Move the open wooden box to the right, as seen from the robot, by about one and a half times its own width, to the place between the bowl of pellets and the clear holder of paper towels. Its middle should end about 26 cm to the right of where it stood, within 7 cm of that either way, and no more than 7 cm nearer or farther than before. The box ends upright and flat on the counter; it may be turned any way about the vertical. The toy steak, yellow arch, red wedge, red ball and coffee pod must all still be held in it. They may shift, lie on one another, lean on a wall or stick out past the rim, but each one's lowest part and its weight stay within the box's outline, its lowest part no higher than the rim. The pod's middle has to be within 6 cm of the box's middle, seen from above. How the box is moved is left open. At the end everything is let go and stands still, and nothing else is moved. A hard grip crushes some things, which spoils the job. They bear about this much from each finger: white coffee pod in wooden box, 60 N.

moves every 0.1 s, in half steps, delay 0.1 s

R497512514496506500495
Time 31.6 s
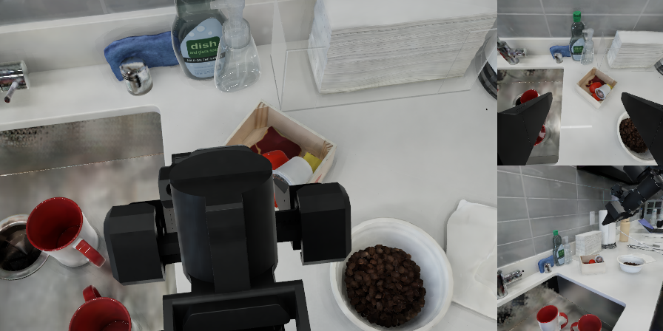C565 R491621299493564576600499510086

R494524531494512502495
R492540551490522503489
R491550565488528505494
R489558573486530505487
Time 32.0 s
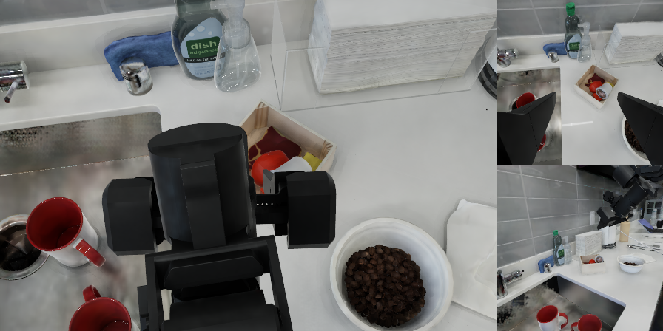C565 R490628306500569573600500500072

R492560575484530505495
R492562575484532503486
R493562573486532503495
R493564571486532505486
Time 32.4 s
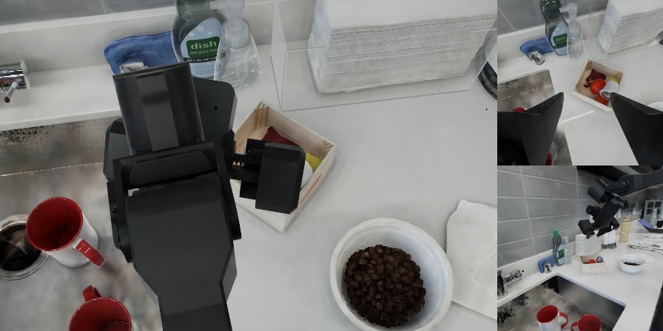C565 R488641321513576563598501478052

R495566571484532505500
R497568570484532505488
R501568568484532505500
R504564558486528503500
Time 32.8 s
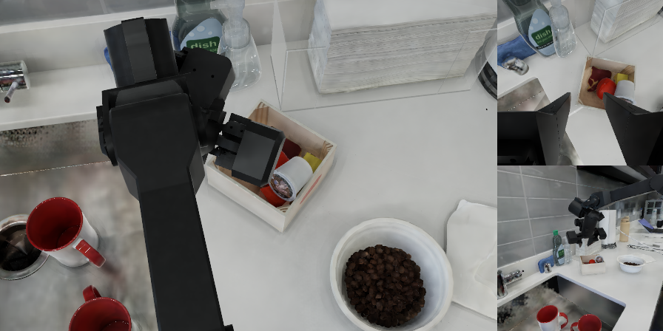C565 R487655335524583550590500457035

R508560548488526503505
R510542533492518503500
R510530521494512502500
R507514510498506500500
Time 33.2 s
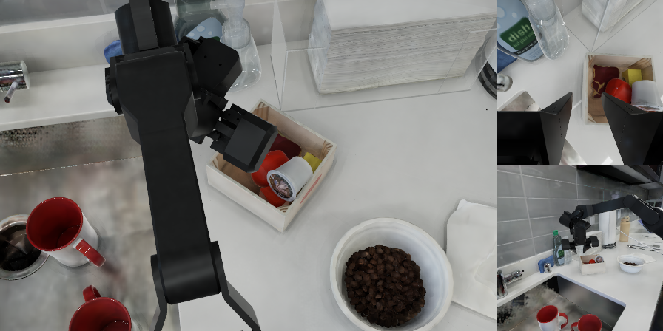C565 R489666344530587539582497443036

R500504502
hold
R500496500
hold
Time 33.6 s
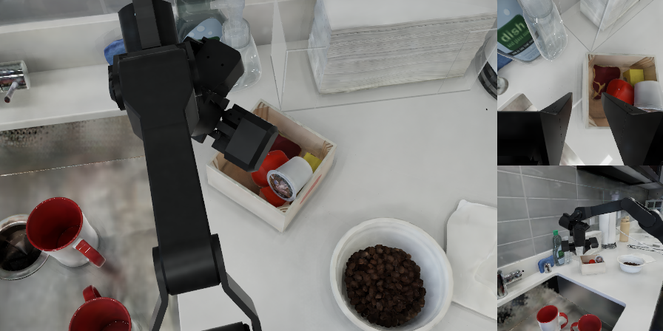C565 R489667344531587538582497442036

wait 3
R506512502
R512524503
R514540505500502500500
R512548505500504500500
